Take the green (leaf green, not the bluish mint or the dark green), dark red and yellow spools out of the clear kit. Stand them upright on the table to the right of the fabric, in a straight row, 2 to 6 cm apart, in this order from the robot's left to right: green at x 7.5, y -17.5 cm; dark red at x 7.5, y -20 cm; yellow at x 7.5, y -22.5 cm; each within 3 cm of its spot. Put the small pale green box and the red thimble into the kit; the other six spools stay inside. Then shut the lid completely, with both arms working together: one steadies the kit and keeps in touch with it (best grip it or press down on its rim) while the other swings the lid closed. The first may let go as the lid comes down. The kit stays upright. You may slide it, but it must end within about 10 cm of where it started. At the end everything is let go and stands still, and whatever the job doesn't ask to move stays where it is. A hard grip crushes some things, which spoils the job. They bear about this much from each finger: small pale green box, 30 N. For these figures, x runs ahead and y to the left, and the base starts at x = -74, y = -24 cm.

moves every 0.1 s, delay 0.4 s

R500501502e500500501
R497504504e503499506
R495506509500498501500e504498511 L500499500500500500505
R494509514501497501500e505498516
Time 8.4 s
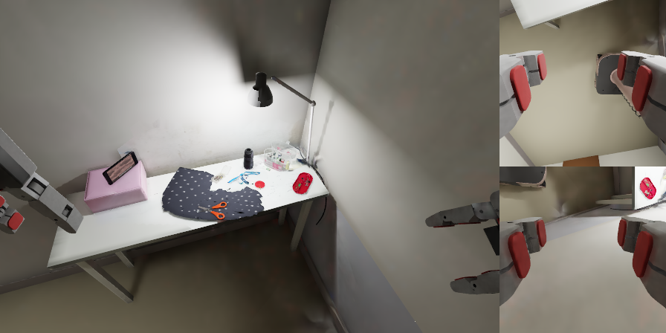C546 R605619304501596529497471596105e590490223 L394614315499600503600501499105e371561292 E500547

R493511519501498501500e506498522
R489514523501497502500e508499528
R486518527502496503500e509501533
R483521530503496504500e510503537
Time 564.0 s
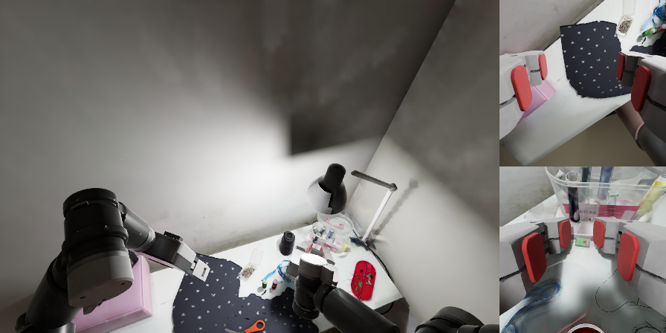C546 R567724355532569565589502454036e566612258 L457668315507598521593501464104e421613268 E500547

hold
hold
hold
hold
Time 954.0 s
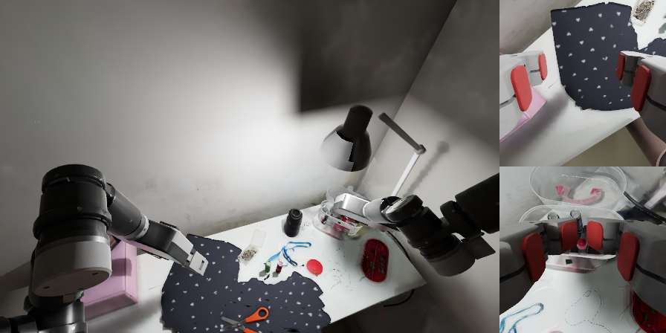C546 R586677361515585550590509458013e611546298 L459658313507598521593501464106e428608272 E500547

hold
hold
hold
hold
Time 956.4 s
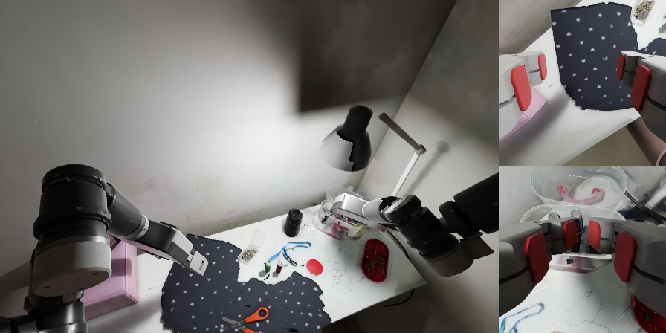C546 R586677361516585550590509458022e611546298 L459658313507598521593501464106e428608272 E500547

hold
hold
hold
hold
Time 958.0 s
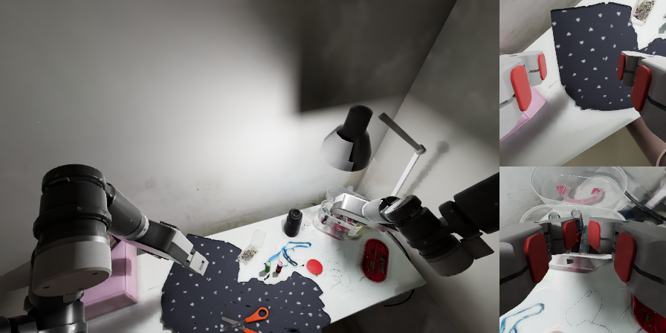C546 R586677361516585550590509458022e611546298 L459658313507598521593501464105e428608272 E500547

hold
hold
hold
R500495500
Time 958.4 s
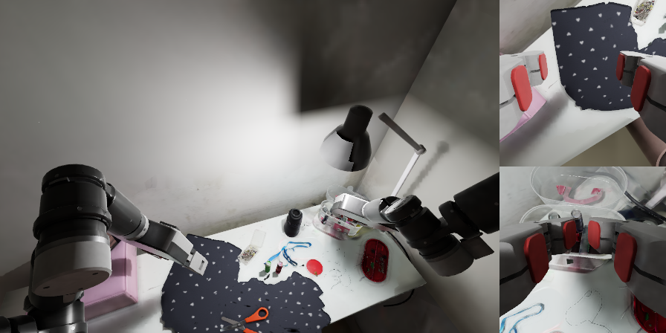C546 R586677361516585550590509458022e611546298 L459658313507598521593501464104e428608272 E500547

R500491500
R500488500
R500486500
R500488500
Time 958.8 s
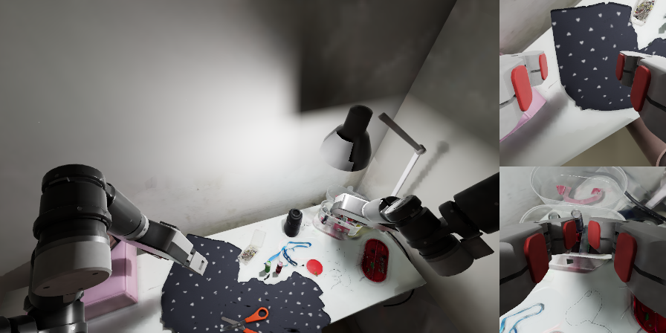C546 R586677361516585550590509457022e611545298 L459658313507598521593501464105e428608272 E500547

R500488500
R500487500
R499489500
R500491500
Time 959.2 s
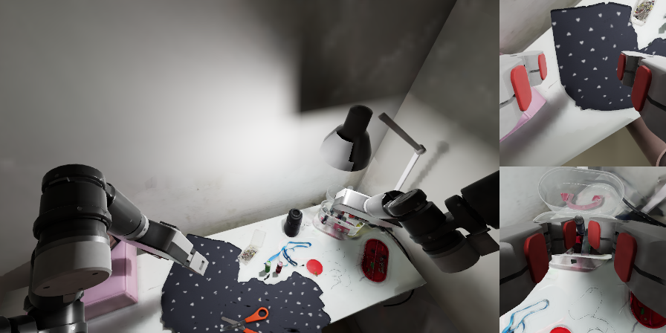C546 R585672361516585550590509457022e611541297 L459658313507598521593501464105e428608272 E500547

R500491500
R500495500
hold
hold
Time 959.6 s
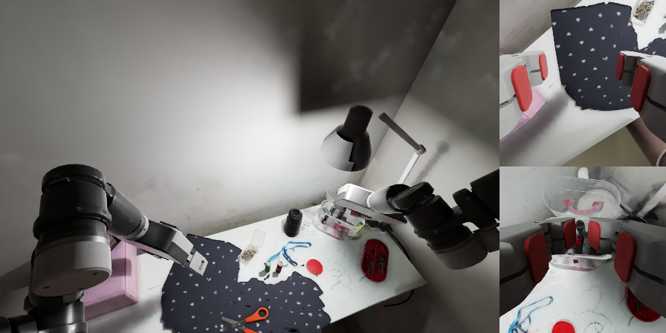C546 R585667361516585550590509457022e612538296 L459658313507598521593501464104e428608272 E500547

hold
hold
hold
hold
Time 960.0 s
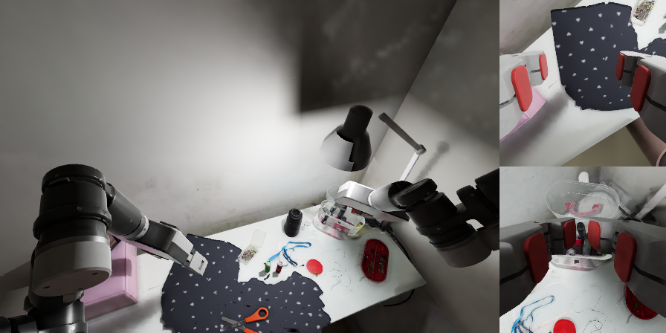C546 R585665361516585551590509457022e612536296 L459658313507598521593501464105e428608272 E500547

hold
hold
hold
hold
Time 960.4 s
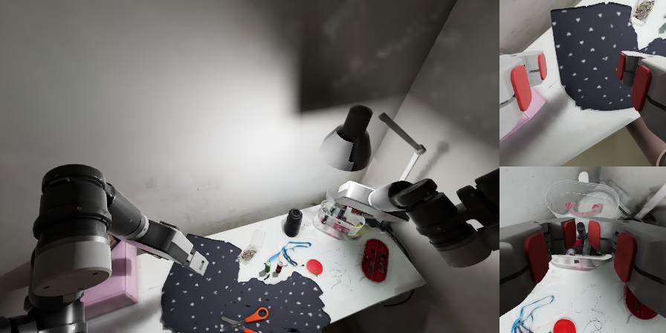C546 R585665361516585551590509457022e612536296 L459658313507598521593501464105e428608272 E500547

hold
hold
hold
hold
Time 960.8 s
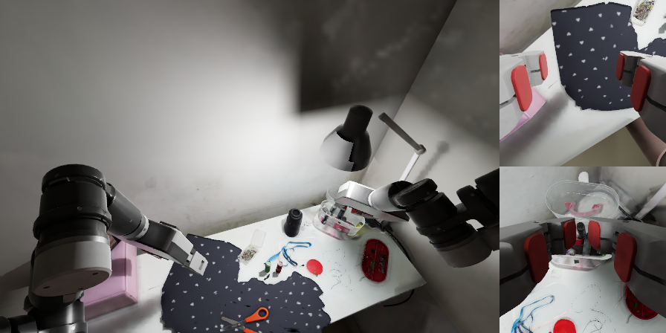C546 R585665361516585551590509457022e612536296 L459658313507598521593501464104e428608272 E500547

hold
hold
hold
hold
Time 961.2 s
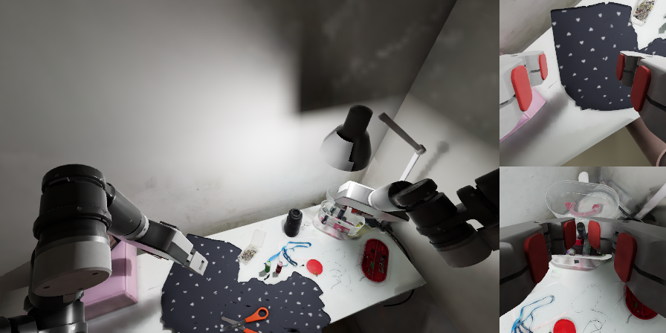C546 R585665361516585551590509457022e612536296 L459658313507598521593501464105e428608272 E500547

hold
hold
hold
hold
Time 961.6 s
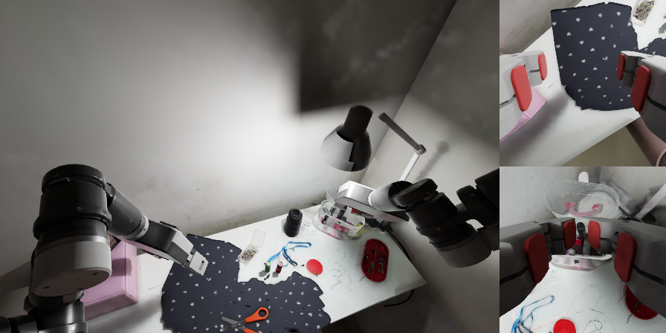C546 R585665361516585551590509457022e612536296 L459658313507598521593501464105e428608272 E500547

hold
hold
hold
hold
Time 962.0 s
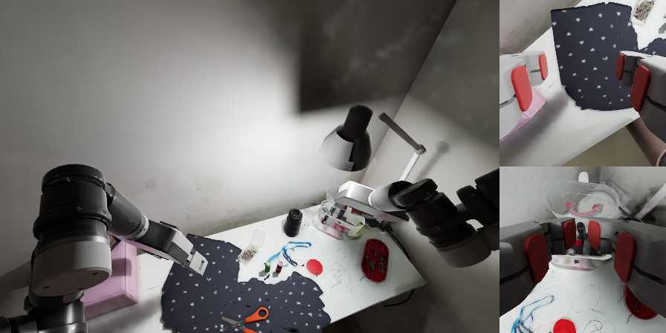C546 R585665361516585551590509457022e612536296 L459658313507598521593501464105e428608272 E500547

hold
hold
hold
hold
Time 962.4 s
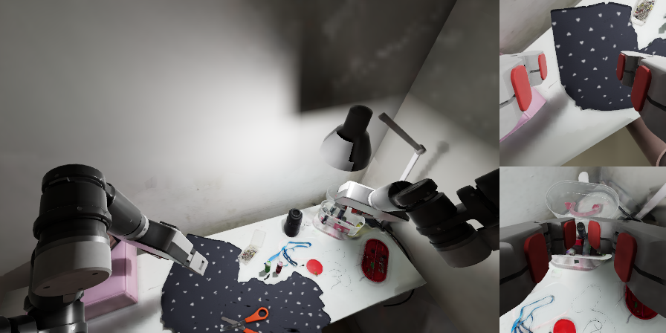C546 R585665361516585551590509457022e612536296 L459658313507598521593501464106e428608272 E500547

hold
hold
hold
hold
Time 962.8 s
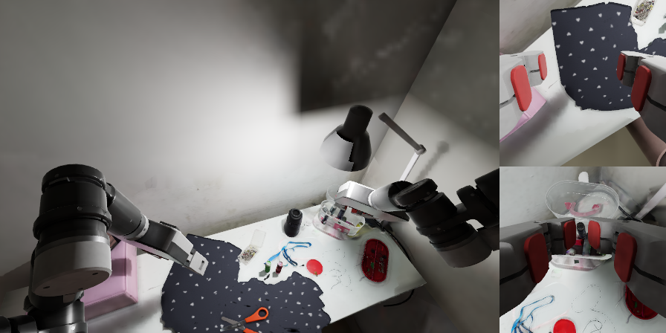C546 R585665361516585551590509457022e612536296 L459658313507598521593501464105e428608272 E500547

hold
hold
hold
hold
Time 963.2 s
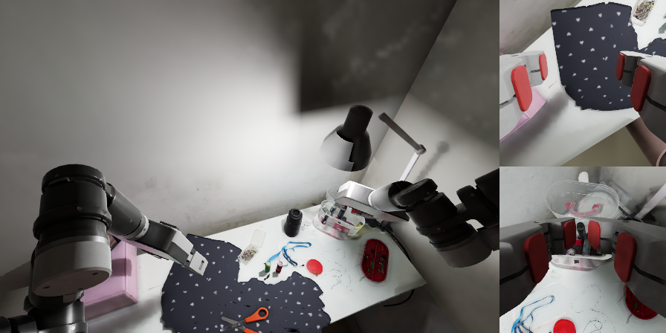C546 R585665361516585551590509457022e612536296 L459658313507598521593501464104e428608272 E500547

hold
hold
hold
hold
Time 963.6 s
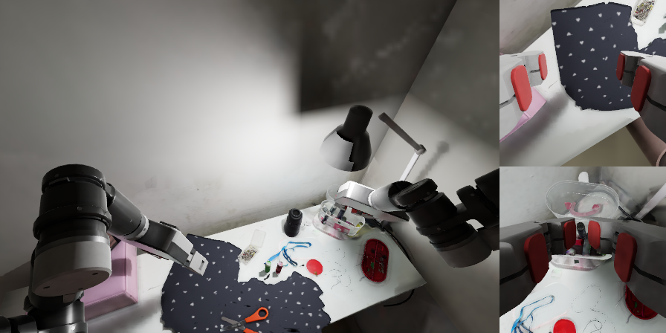C546 R585665361516585551590509457022e612536296 L459658313507598521593501464106e428608272 E500547

hold
hold
hold
hold
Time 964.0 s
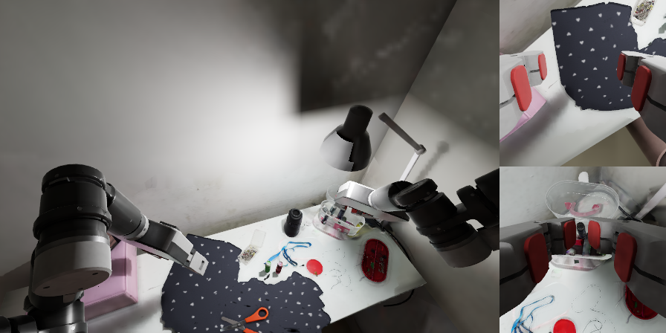C546 R585665361516585551590509457022e612536296 L459658313507598521593501464105e428608272 E500547

hold
hold
hold
hold
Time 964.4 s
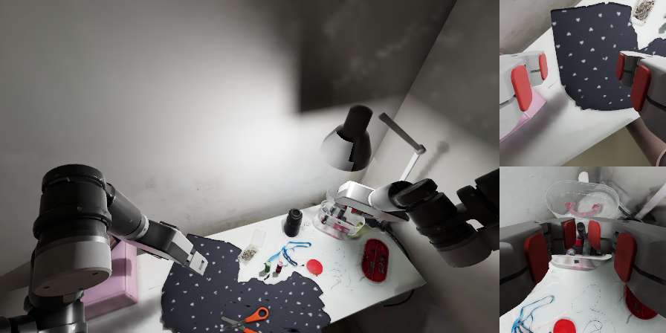C546 R585665361516585551590509457022e612536296 L459658313507598521593501464104e428608272 E500547

hold
hold
hold
hold
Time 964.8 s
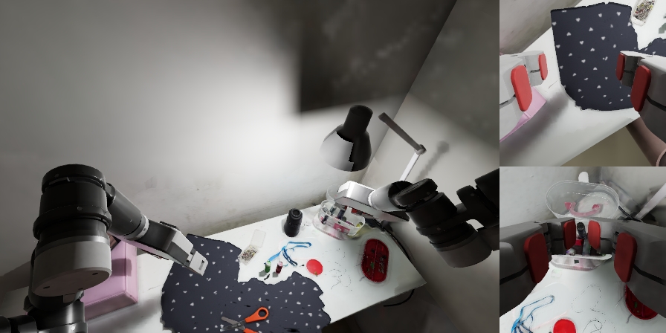C546 R585665361516585551590509457022e612536296 L459658313507598521593501464105e428608272 E500547

hold
hold
hold
hold
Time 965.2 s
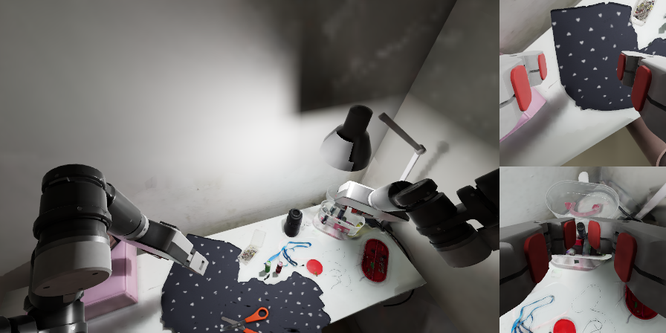C546 R585665361516585551590509457022e612536296 L459658313507598521593501464105e428608272 E500547

hold
hold
hold
hold
